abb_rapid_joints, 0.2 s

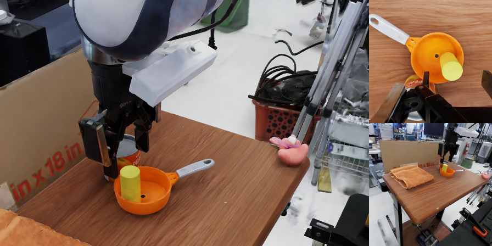R joints -1 26 2 -112 -3 138 1, 616 6 88, 0 0 -100, -3 100 0, 70. Camera 251 411 491, 47 -71 -53, -84 -55 0
MoveAbsJ [-1.1,26.2,1.7,-112.4,-2.6,138.5,0.5], vmax, fine, tool0;
g_MoveTo 70.1;

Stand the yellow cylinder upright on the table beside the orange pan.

MoveAbsJ [-1.2,27.9,1.6,-112.9,-2.7,140.6,0.5], vmax, fine, tool0;
g_MoveTo 53.2;
